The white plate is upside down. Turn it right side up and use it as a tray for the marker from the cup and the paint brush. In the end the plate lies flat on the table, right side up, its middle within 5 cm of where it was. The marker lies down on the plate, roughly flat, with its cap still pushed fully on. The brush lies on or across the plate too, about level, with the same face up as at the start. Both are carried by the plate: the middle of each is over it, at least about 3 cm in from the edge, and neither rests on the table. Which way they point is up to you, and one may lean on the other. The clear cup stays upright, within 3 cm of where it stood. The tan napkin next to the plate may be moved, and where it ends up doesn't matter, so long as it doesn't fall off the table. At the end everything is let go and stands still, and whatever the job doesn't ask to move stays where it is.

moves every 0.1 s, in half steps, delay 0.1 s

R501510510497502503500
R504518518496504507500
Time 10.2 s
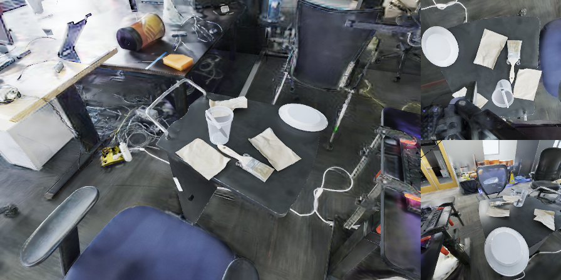C544 R552523350506599514437515424088e667458320

R510542544487508518500
R517560562481512527500
R532586589474520539500
R543602604469528548500
R554616609466536554500
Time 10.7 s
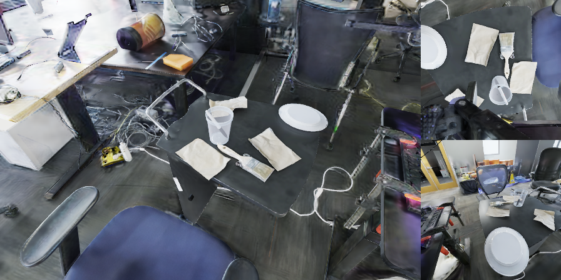C544 R552536363491600502429495430088e671458321

R559624608464540555500
R563626601466546554500
R564628597467550549500
R566628592469552545500
R564628591471554539500
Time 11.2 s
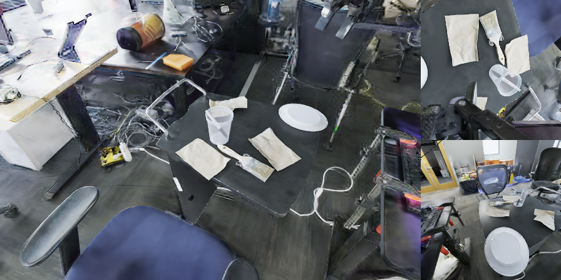C544 R563560385457589487420456460088e677459325

R562630588474552534500
R557634589477550528500
R557632592481548524500
R557632595486546520500
R560634604490544515500
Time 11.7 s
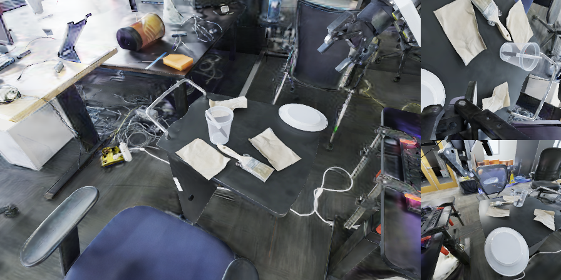C544 R574582398436576490424435495088e672459338

R560634615493542513500
R559634625497538511500
R561640633500538508500
R567650636501536507500
R573658633503534506500
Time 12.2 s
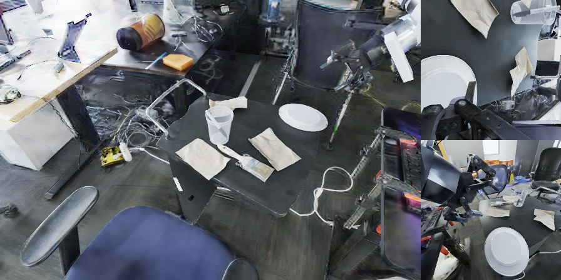C544 R587606417424565507438425523088e642464355

R577664629503530506500
R576664622503528506500
R566650604500522506500
R556632591500518506500
R542604574503512506500
